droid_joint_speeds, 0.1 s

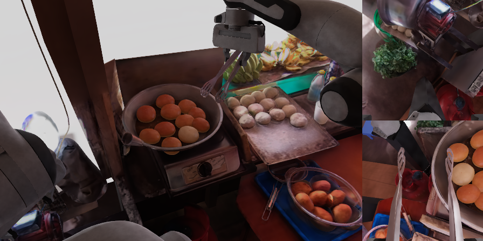R joints 22 30 -7 -59 16 70 -49, 582 -66 444, -37 11 -92, 87 40 -30, 55. L joints 32 -59 15 -153 13 95 35, 154 512 408, 0 -1 -100, 75 -66 0, 78. Camera -242 279 983, 72 -15 -67, -20 -98 0

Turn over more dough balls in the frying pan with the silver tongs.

[-0.05, -0.16, -0.11, -0.37, 0.17, 0.11, 0.53, 0.31, 0.00, 0.00, 0.00, 0.00, 0.00, 0.00, 0.00, 0.00]
